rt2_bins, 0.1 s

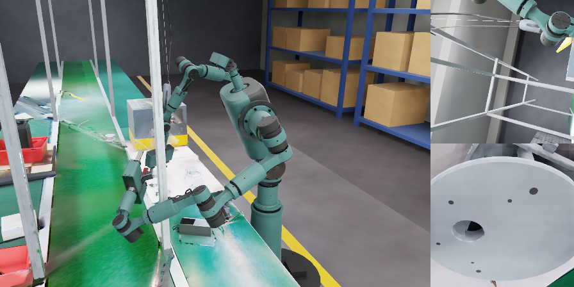R 582 -245 43, 20 -25 -95, 78 63 -1, 65. L 623 210 292, -28 -88 39, -13 -36 -92, 86. Base. Head 6 63. Camera 554 1584 860, -14 -93 -34, -99 15 0

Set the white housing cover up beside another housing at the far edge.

0 130 129 128 129 125 129 0 128 128 128 128 128 128 0 128 128 128 128 128
